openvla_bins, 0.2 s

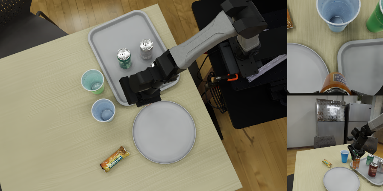R 13 -3 1003, -41 39 83, -39 -89 23, 54. Camera 1104, -1 -25 -97

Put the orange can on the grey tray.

110 99 142 129 135 145 128
